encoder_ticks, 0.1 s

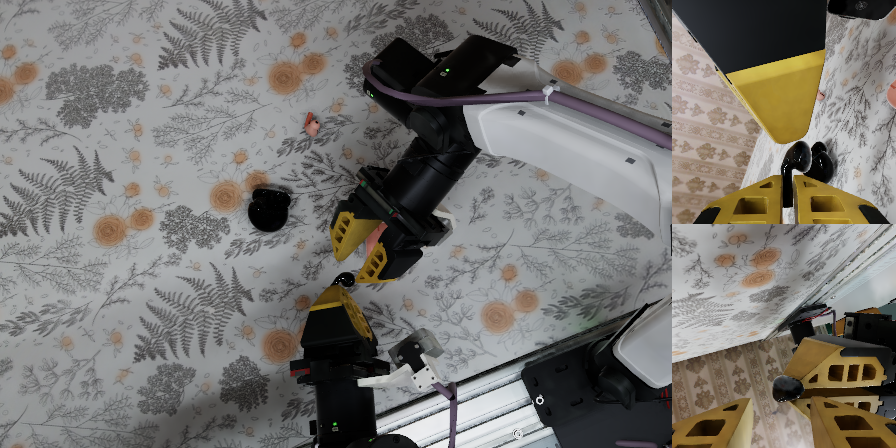R joints 21 103 68 -65 -59 97, 208 -61 122, -42 75 -51, -90 -32 29, 29. L joints -88 102 34 45 -66 45, 183 -31 115, 94 -29 -16, -26 -36 -90, 4. Camera 133 -6 762, 18 -8 -98, -36 -93 1
2285,3222,2819,1310,1375,3151,29,1047,3204,2435,2555,1292,2558,4

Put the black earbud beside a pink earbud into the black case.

2301,3189,2782,1369,1393,3207,29,1047,3204,2435,2555,1292,2558,0
